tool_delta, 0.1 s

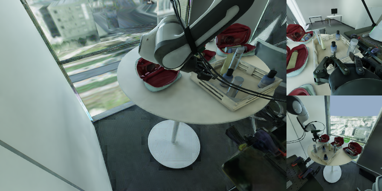R 277 378 506, 89 45 6, 4 4 -100, 60. Camera 500, -5 70 71, 100 8 0

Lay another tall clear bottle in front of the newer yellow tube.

R503544507493510502499
